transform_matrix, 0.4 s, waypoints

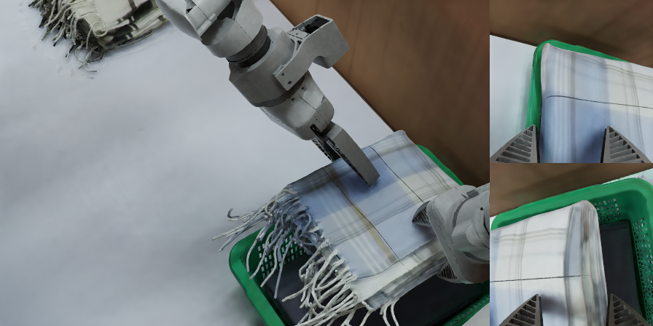R 574 -272 192, 13 31 -94, -16 -93 -33, 62. L 568 -118 181, 37 -48 -80, -1 -86 51, 63. Camera 141 -482 1079, 29 43 -85, 82 -57 0
right matrix: 0.978 -0.163 0.133 0.574 -0.197 -0.929 0.314 -0.272 0.072 -0.333 -0.940 0.192; gripper: 0.062
left matrix: 0.930 -0.012 0.368 0.568 0.178 -0.860 -0.478 -0.118 0.322 0.509 -0.798 0.181; gripper: 0.063

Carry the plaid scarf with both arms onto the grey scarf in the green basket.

right matrix: 0.980 -0.154 0.127 0.573 -0.189 -0.924 0.334 -0.285 0.066 -0.351 -0.934 0.195; gripper: 0.060
left matrix: 0.932 -0.006 0.361 0.566 0.185 -0.850 -0.493 -0.145 0.311 0.526 -0.792 0.180; gripper: 0.061
